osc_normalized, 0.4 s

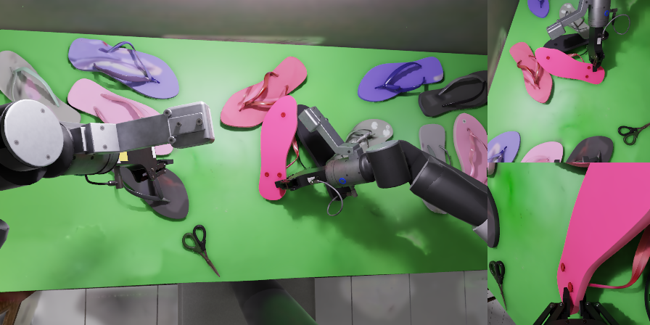R 310 -11 34, -14 56 -82, 31 -76 -57, 10. L 359 244 271, 8 -45 -89, -99 -17 0, 29. Camera 302 203 848, 7 -15 -99, -1 -99 15

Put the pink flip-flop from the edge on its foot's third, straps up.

[-0.005, -0.007, 0.257, -0.005, 0.002, 0.000, 1.00, 0.000, 0.000, 0.000, 0.000, 0.000, 0.000, 0.15]
